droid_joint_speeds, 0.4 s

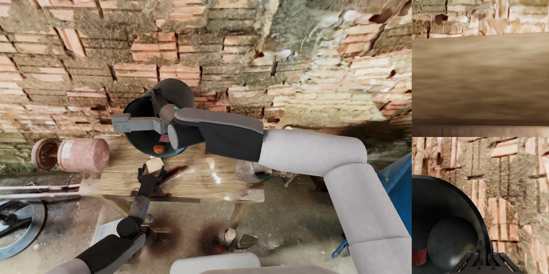R joints 87 3 -93 -76 24 48 0, 614 180 331, 84 40 -37, 43 -9 90, 6. L joints -21 50 70 -80 126 31 -23, 512 234 26, 96 -20 -17, 21 98 0, 70. Camera 119 54 837, 54 -5 -84, -9 -100 0

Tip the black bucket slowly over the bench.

[0.24, 0.08, 0.29, 0.10, 0.38, 0.31, 0.48, 1.00, 0.00, 0.00, 0.00, 0.00, 0.00, 0.00, 0.00, 0.00]
